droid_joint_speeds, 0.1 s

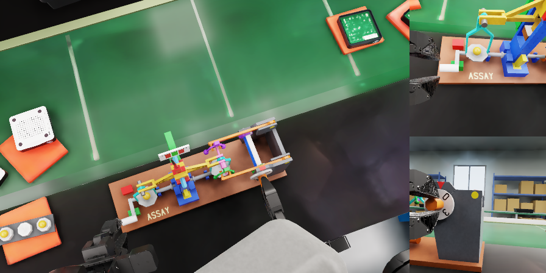R joints 29 -27 47 -105 -110 -50 41, 294 -162 111, 100 1 1, 1 -5 -100, 20. L joints -38 76 -86 -145 6 57 -4, 302 200 76, 45 -25 -86, -89 -1 -46, 26. Camera 153 38 1142, 28 -9 -96, -32 -95 0

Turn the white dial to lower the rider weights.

[0.10, -0.05, -0.19, -0.14, -0.63, 0.58, 0.34, 0.94, 0.00, 0.00, 0.00, 0.00, 0.00, 0.00, 0.00, 0.71]
